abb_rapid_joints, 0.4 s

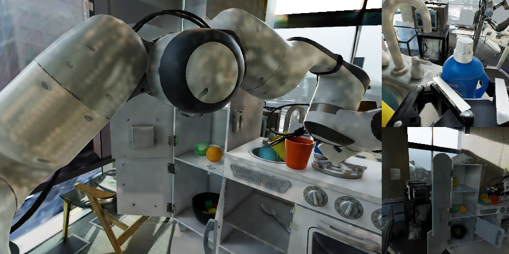R joints -37 42 2 -72 84 136 74, 788 -417 506, 91 21 -36, 23 -97 0, 70. Camera -79 -350 712, 86 46 -23, 48 -88 4
MoveAbsJ [-37.3,42.4,1.8,-72.4,83.9,135.8,73.5], vmax, fine, tool0;
g_MoveTo 69.5;

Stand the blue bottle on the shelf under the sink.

MoveAbsJ [-38.4,36.6,0.6,-77.4,82.9,133.2,74.5], vmax, fine, tool0;
g_MoveTo 29.4;
